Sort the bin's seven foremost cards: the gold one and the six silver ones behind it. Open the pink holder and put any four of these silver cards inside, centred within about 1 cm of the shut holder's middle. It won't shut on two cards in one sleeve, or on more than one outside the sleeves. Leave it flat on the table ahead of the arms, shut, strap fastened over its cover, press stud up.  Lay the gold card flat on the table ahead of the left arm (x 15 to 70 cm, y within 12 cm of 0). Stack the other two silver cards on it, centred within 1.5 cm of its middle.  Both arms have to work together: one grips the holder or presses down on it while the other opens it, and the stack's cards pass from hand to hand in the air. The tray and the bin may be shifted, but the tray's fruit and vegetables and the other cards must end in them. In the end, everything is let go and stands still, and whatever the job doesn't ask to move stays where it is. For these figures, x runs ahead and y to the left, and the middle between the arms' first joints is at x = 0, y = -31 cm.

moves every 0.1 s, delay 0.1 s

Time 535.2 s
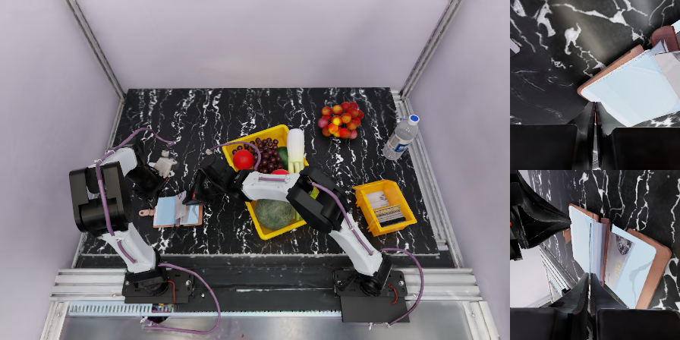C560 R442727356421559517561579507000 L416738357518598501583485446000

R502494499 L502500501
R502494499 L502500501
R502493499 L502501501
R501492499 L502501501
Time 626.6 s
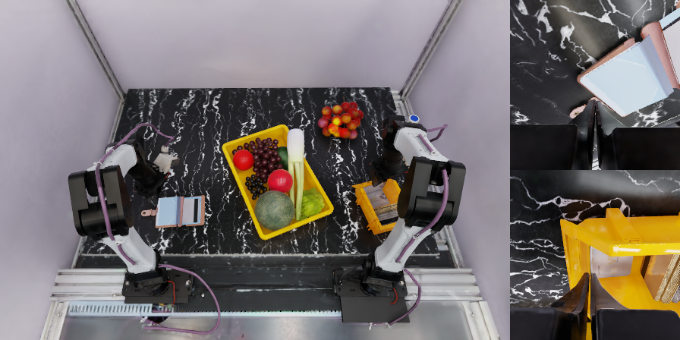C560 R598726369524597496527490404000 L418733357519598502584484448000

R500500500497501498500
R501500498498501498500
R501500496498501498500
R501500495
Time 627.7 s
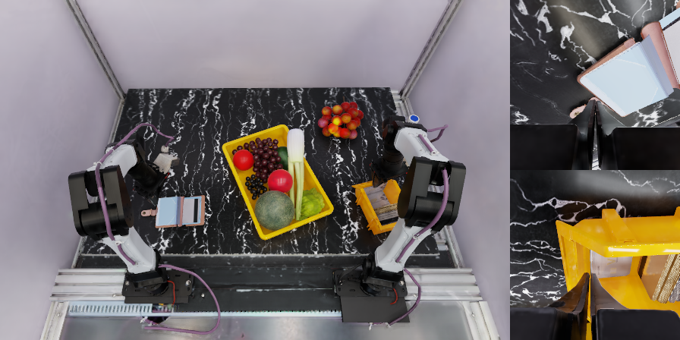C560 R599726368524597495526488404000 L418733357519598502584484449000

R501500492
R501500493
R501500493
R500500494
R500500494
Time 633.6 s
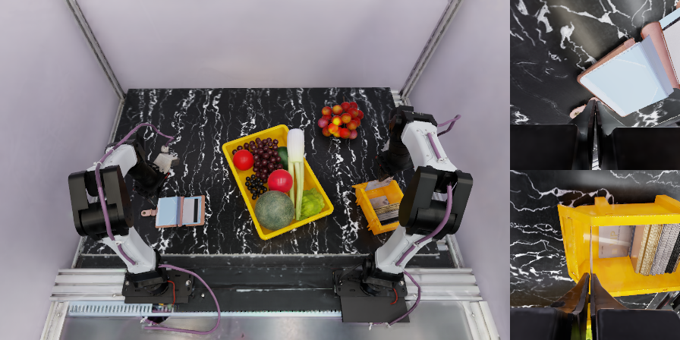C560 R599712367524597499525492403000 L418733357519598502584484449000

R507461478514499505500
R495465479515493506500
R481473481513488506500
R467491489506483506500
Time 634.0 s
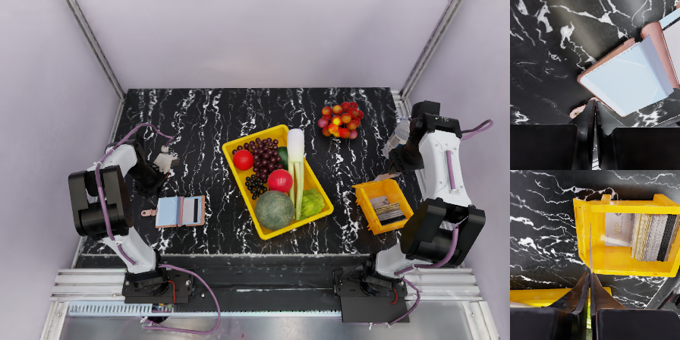C560 R600696364522596519525513404000 L418733357519598502584484449000

R463504497501481506500
R460511503498480505500
R462512504498481504500
R464510506499483503500
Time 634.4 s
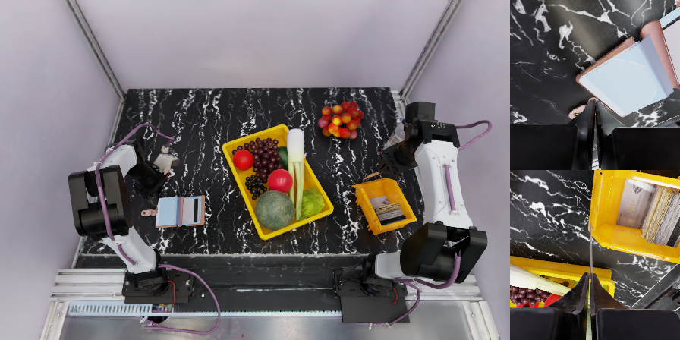C560 R588692363513595530541522412000 L418733357519598501584484449000

R465509507500483503500
R465507509501484503500
R465506510502484503500
R453503514503480503500
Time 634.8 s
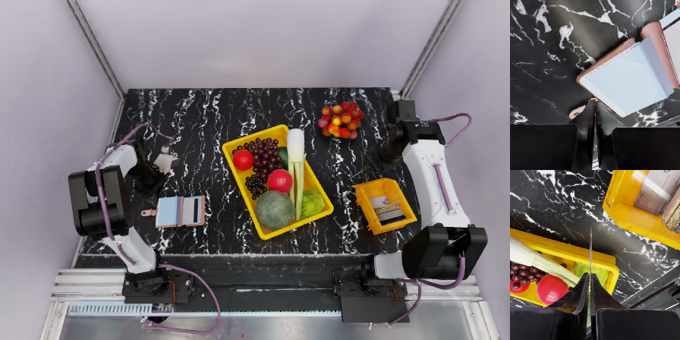C560 R578691364506594532552525418000 L418733357519598502584484449000

R442500519505477504500
R432497523506475506500
R429495527507475507500
R429495528507477508500
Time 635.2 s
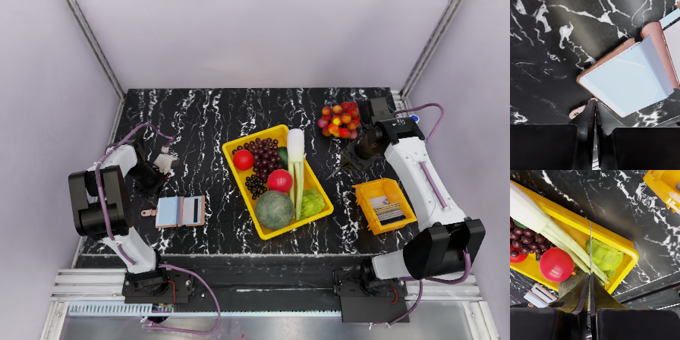C560 R559689367494593537568531434000 L418733357519598502584484449000

R428496527506479508500
R427499524506480508500 L500502500
R427502521506481508500 L500504500
R427506515505482509500 L500507501
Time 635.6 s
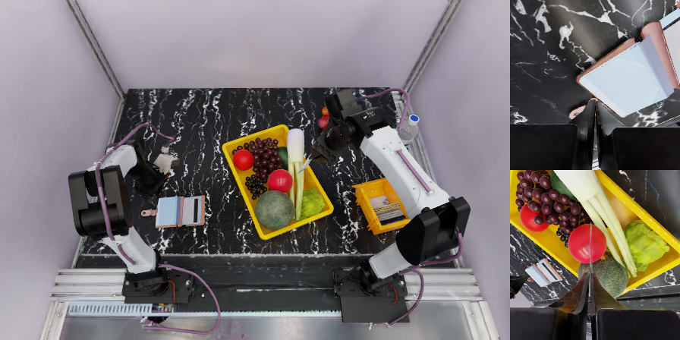C560 R538687372479590539579539452000 L418733357519598502584484449000

R427509512505483510500 L499508501
R427512508505484511500 L499510501
R426516505505484511500 L500511501
R425519501504485512500 L500512501
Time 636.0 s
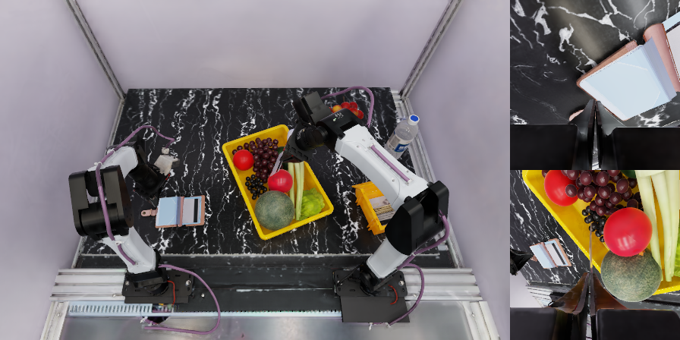C560 R517689371466586537583546469000 L418735357519598502584485448000

R424523497504485512500 L500513501
R424527494503485512500 L500510500
R425531491503486512500 L500508500
R426535489502486512500 L500505500
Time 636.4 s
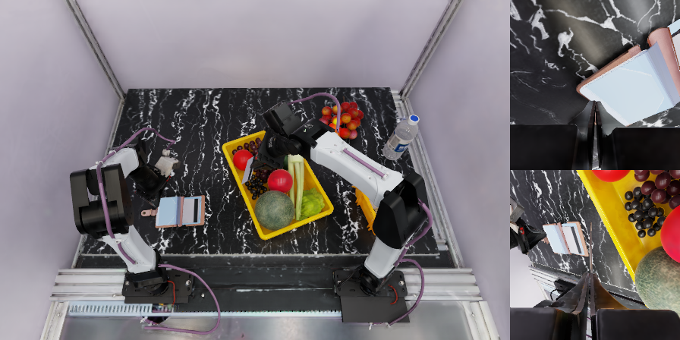C560 R495693368451581533582556485000 L418737357519598502584485448000

R426537488501487512500 L500505500
R426538487500487512500 L500504499
R426537486500488512500 L500504499
R425532487501489512500 L500504499
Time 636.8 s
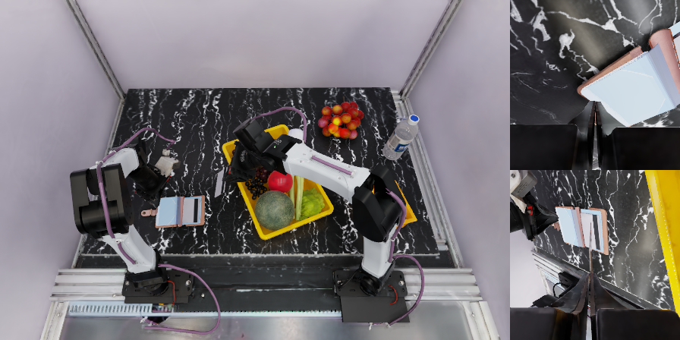C560 R474702361440576525578562496000 L418737357519598502584485448000

R423525488502489514500 L500503499
R428521492502491516500
R437523494502492516500
R455528498501495515500
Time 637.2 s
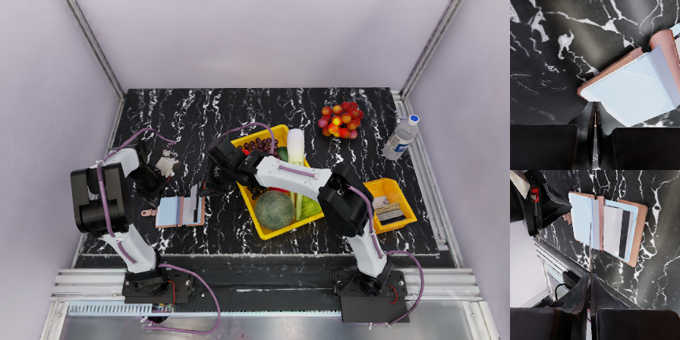C560 R454712355432571518572569504000 L418738357519598502584484448000

R467529502501497515500
R477527505501498514500
R485530504501499513500
R490533502500499510500
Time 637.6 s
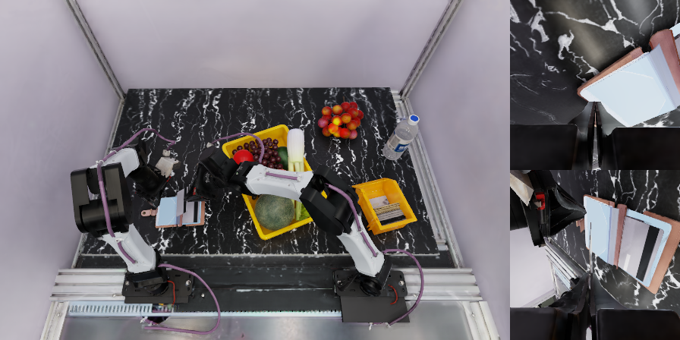C560 R445717354423562516564577506000 L418738357519598502584484448000

R493534501499499508500
R495526501500499506500
R497519501500499504500
R499515501500499503500
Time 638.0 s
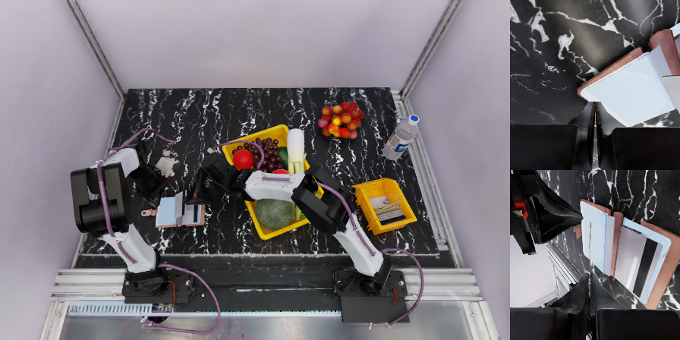C560 R443723354420558516559581505000 L418738357519598502584484448000

R500516500
R501517500
R501519499
R502518499
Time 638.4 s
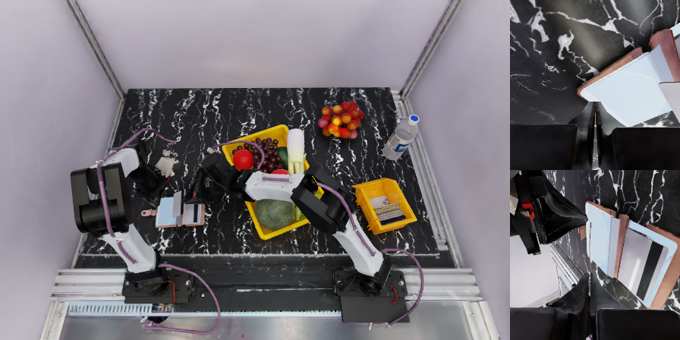C560 R442723355418555517557582506000 L418738357519598502584484448000

R502514499
R501506500
R499498501
R498495501
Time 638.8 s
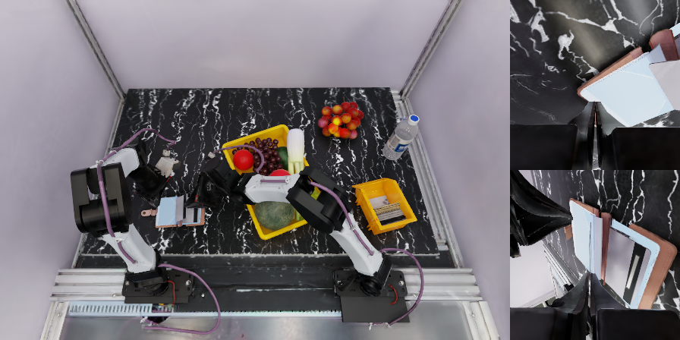C560 R443728354419557515558582505000 L418738357519598502584484448000

R499497501
R500498501
R500498501
R500498501
R500498501
R500498500
R500498500
hold
R501499500
R502500499
R503501499500501500500
R504502498
R504502498
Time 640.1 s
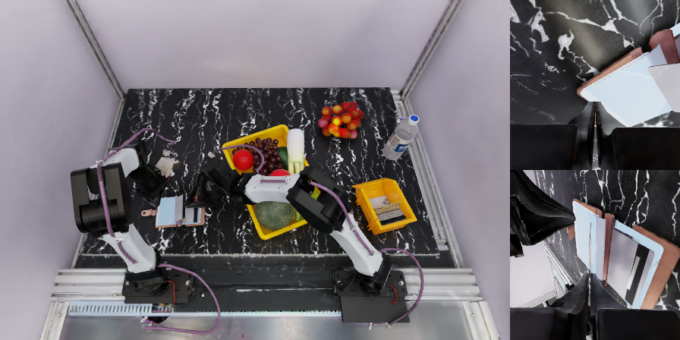C560 R443728354419556515557582505000 L418738357519598502584484448000

R503500499
R501496500
R500495500
R500497500
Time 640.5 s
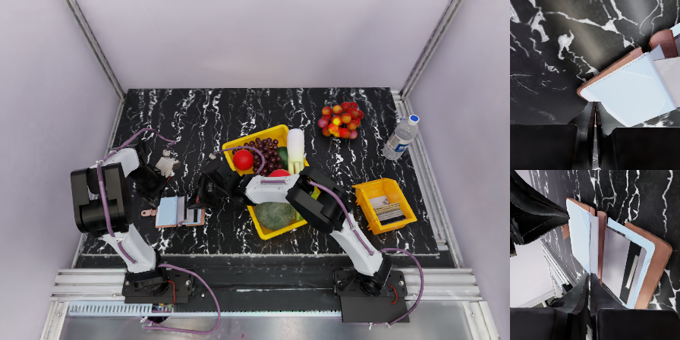C560 R443729353419557515558581505000 L418738357519598502584484448000

R500497501
R500497502
R499498502
R499500501
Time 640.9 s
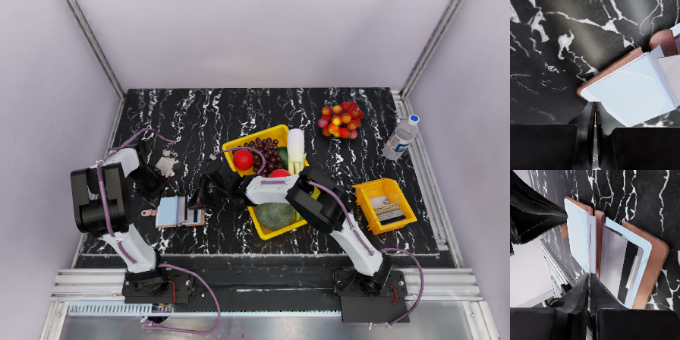C560 R444730353419556515558582505000 L418738357519598502584484448000

R499501501
R500502501
R501502501
R501502501
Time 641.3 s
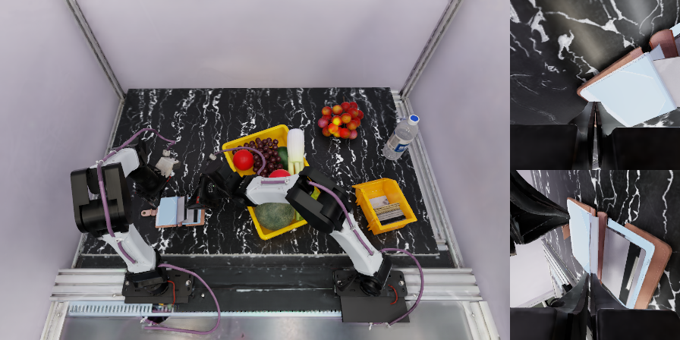C560 R443729353418556515557582506000 L418738357519598502584484448000

R501502501
R500502501
R500502501
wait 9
R496502500
R492502500
R485501500
R479500500
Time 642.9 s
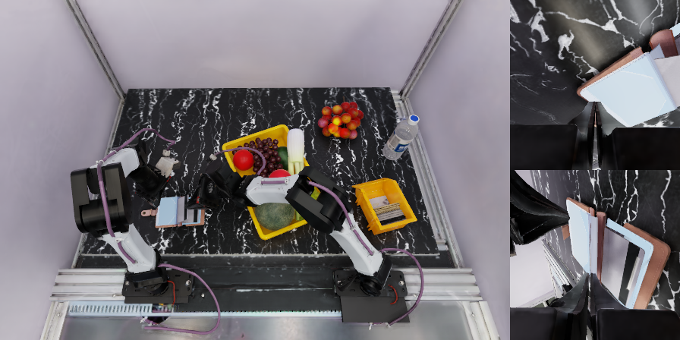C560 R443729353418556515557582505000 L418738357519598502584484448000

R474498499
R474498496
R474497496
R475497496
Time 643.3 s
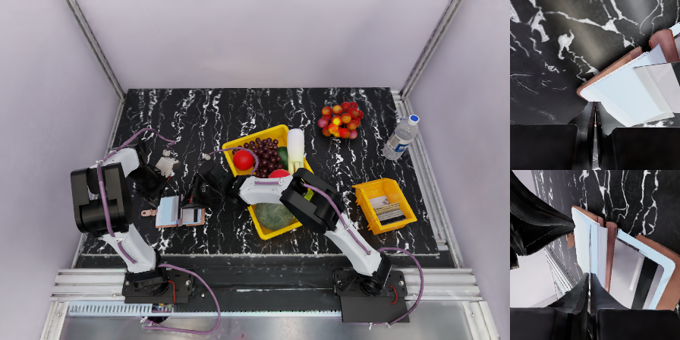C560 R437730354418556516557582504000 L418738357519598502584484449000

R482497496
R488497497
R493497497
R494497498
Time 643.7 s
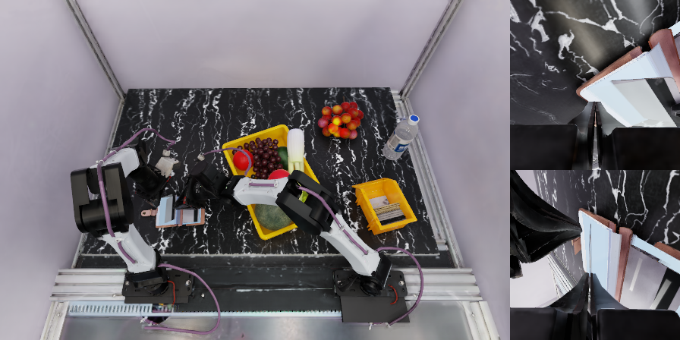C560 R433730353419556516557582504000 L418738357519598502584485449000

R494497498
R494497498
R495497498
R496498498
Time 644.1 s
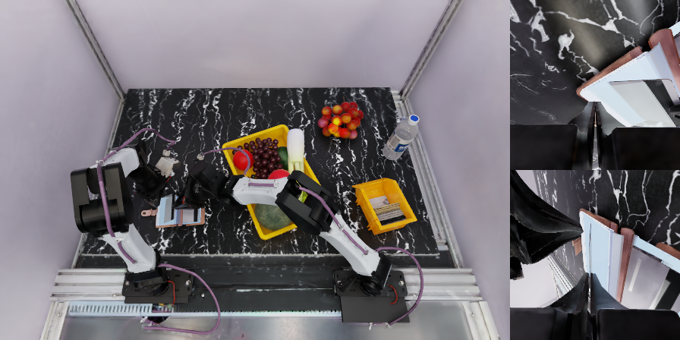C560 R433730353419556516557582504000 L418738357519598502584485449000

R498498499
R498498499
R499498499
R499498499
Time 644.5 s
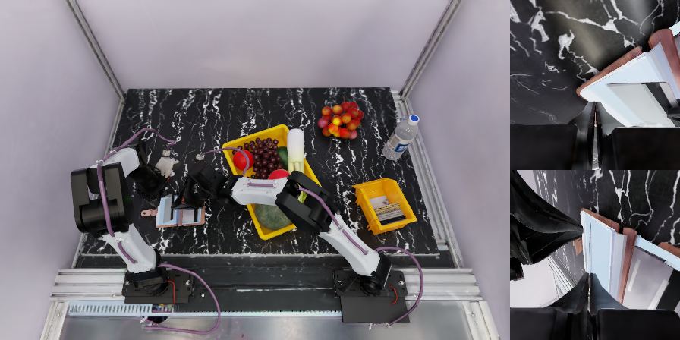C560 R432729353419557516558582504000 L418738357519598502584485449000

R499498500
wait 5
R501499500
R504499500
R506499500
R509499499
R506499499
R503499498
R500498497
R498498497
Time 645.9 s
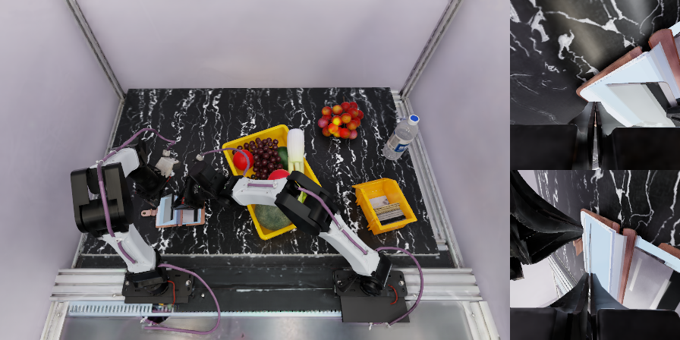C560 R432730353419556516557582504000 L418738357519598502584485449000

R498498497
R498498497
R498498497
R498498497
R498498497
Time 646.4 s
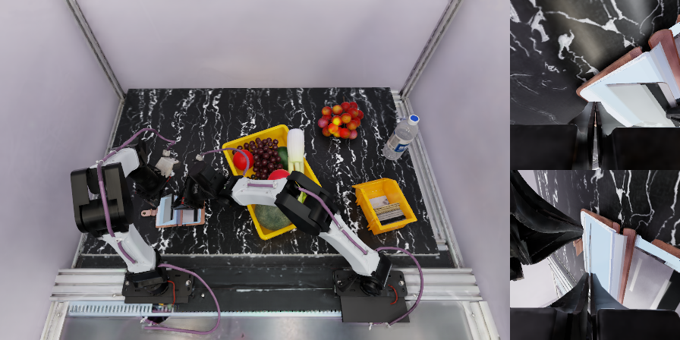C560 R432730353419556516557582504000 L418738357519598502584485449000

R498498497
R498499497
R499499498
R499499498
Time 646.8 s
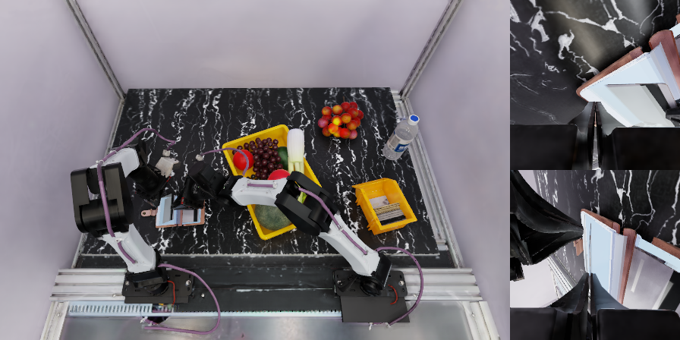C560 R432729353419556517558582504000 L418738357519598502584485449000

R499499498
R499499498
R499499498
R499499498
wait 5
R500499500500500501515
R500499500500500501515
R500499500500500501513
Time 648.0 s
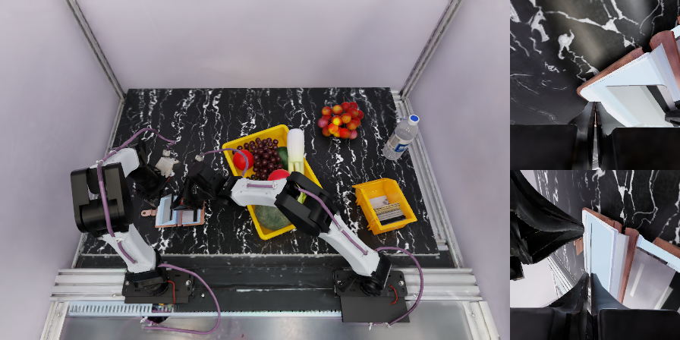C560 R431729352419556516557582505008 L418738357519598502584484449000

R503501503
R505502507
R505503507
R504502506
R504502504500501499516
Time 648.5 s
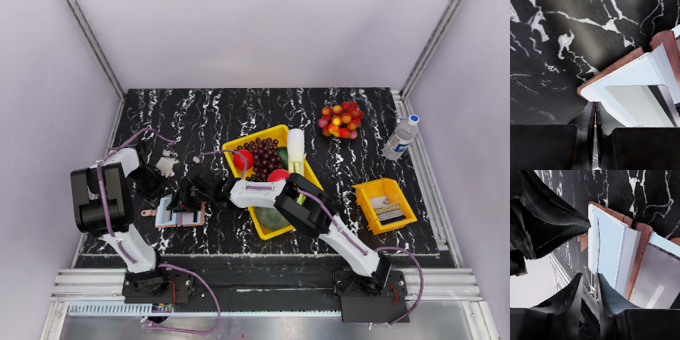C560 R430729350418555516556582506014 L418738357519598501584484449000

R504502504500501499516
R504503504500501499512
R504503503
R504503503
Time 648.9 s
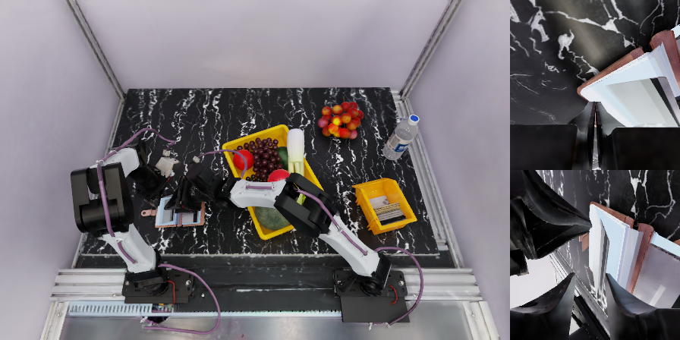C560 R430728351418555516556583506030 L418738357519598501584484449000

R504504502
R503503501500501499516
R502503501500501499516
R501501500500501499511
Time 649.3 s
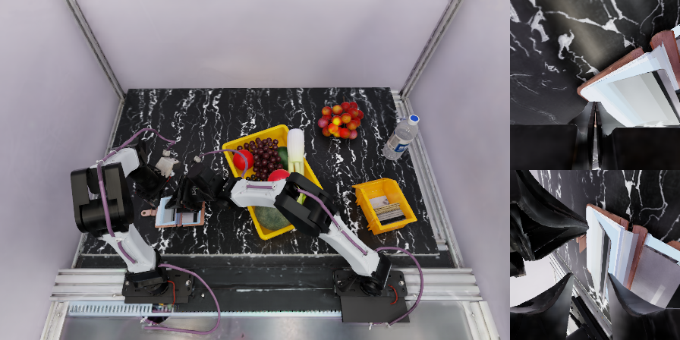C560 R431729351418555516556582505040 L418738357519598501584484449000

hold
hold
hold
R504500500
R507500500
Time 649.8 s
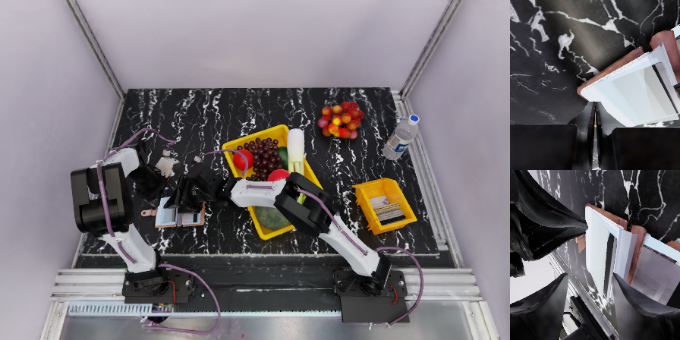C560 R431729351418555516556582505045 L418738357519598501584484449000

R510500500
R512497501
R511490503
R512490504
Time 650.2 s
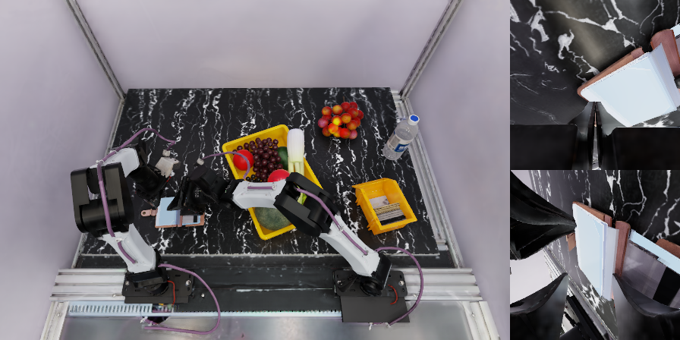C560 R433732351419556516557582504045 L418738357519598501584484449000

R512492504501500498494 L500493500
R512493503501501494494 L500486500
R515495502502502490486 L502479500500498498514
R518493500502503486490 L503473502499496498506
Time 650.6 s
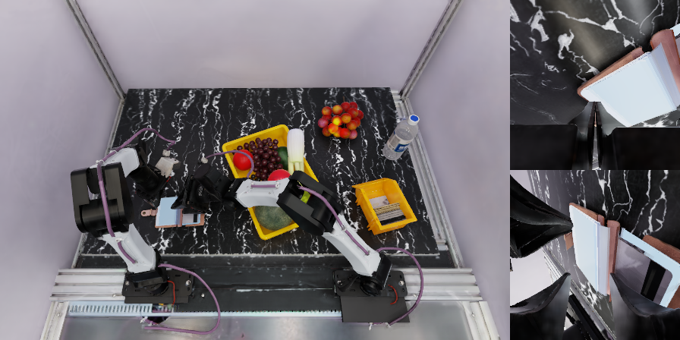C560 R436731352420558516559581503039 L418737356519598501584484449000

R521493501503504482479 L505474504499488496508
R523491502504505479485 L506477506498481494500
R521492502504504480481 L509483504496476492508
R519493502505503481490 L510486503495473492506
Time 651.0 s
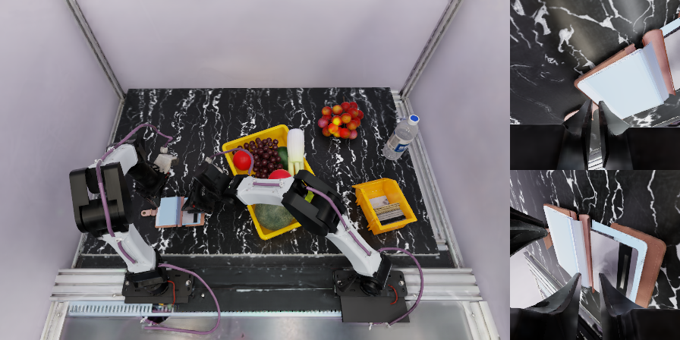C560 R443734352431570520571570500016 L419734357522598500588481456007

R515498500504501485486 L510489504495471491510
R511503499504500488493 L511489504495471491506
R506504498503499492500 L511489506495471491510
R501505497503498495500 L511489506495471491506
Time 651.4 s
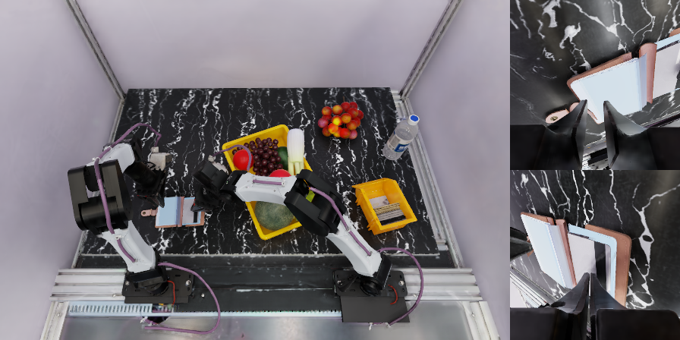C560 R447735354442578523580560498000 L421734356528596499594472481018

R500508497503498496500 L509492507496476493506
R499512497502498497500 L507495508498482495500
R499512497502498497500 L504495508500488496500
R499511497502498497500 L503494508502493497500
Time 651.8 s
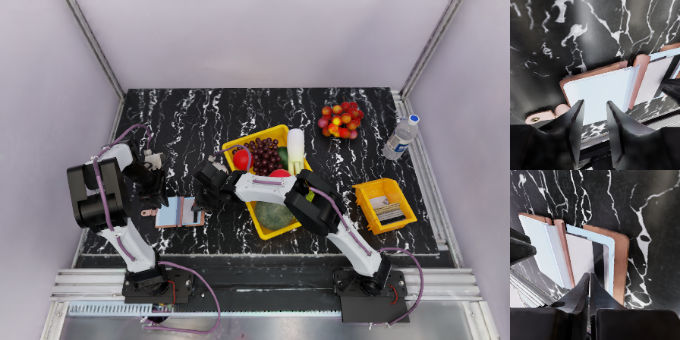C560 R448735354442578523580560499000 L424735356533594499594467502024

R499512497502498497500 L501493507503495498500
R500512497502498497500 L501493506503497499500
R500512497502498497500 L500493505502497499500
R500512497502499496500 L500493505502498499500
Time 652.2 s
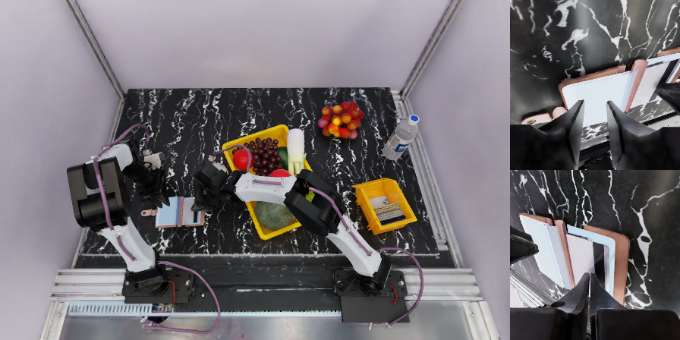C560 R448735354442578523580560499000 L424735357534594500594466505024

R500512496501499497500 L500493505502498499500
R500511496501499497500 L499493505
R501511496500499497500 L499494505
R503511497499499496500 L499494504
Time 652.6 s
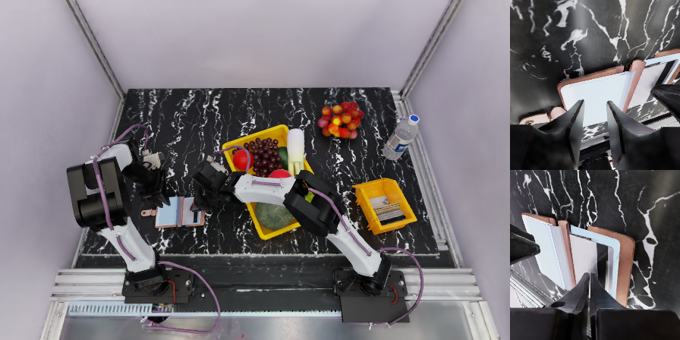C560 R446735354441577525580560501000 L425735357535594501593465507024

R504511497499500496500 L499495503
R505511497498500496500 L499496501
R507511497498500496500 L499496500
R507510497498500496500 L500497499
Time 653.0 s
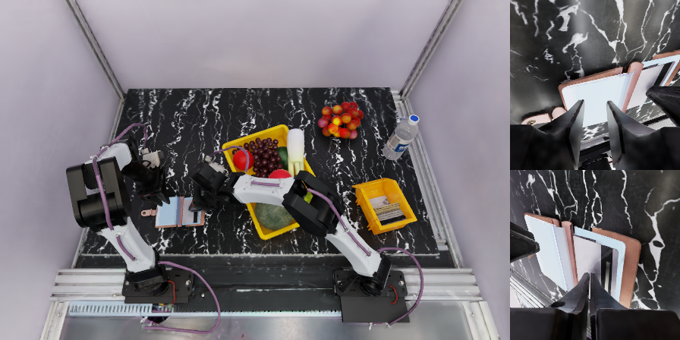C560 R446735354441576525579561502000 L424734358535594502593465507024

R507510497498500496500 L500497499
R507510497498500496500
R507510497498500496500
R506509497498500496500
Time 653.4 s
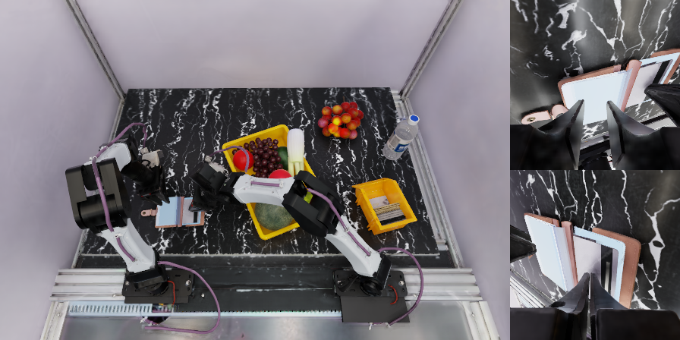C560 R446735354441577525579561502000 L424733358535594503594465507024

R506509498498500497500
R506508498499500497500
R506509497499500497500
R506509497498500497500
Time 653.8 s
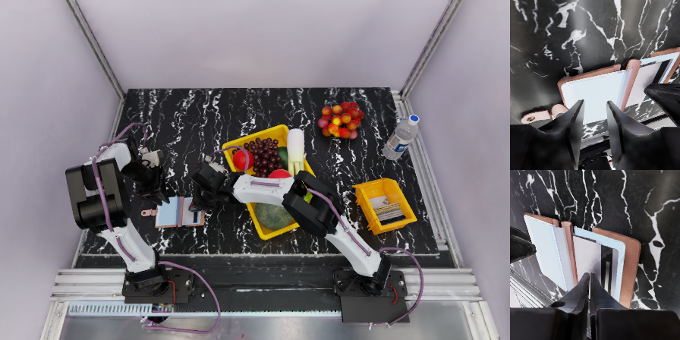C560 R445735354441577525580561502000 L424733358535594503594465507024

R507509497498500497500 L500503500
R507509497498500497500 L500505500
R506509497499500497500 L500507500
R506509497499500497500 L501509501
R506508498499500497500 L501512501
R506508498499500497500 L501514501
R506508498499500497500 L501513499
R506508498499500497500 L502513497
R506508498499500497500 L502512496
